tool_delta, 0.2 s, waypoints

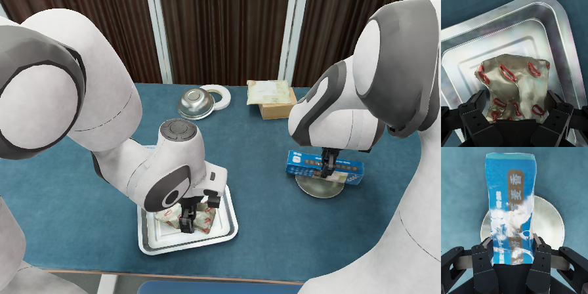R 274 769 564, 0 100 0, -22 0 -98, 45. L -82 801 433, 1 100 0, -15 0 -99, 78. Camera 819, -1 77 64, 100 2 0

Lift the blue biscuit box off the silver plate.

R500500496499500500460 L500500498500499500500
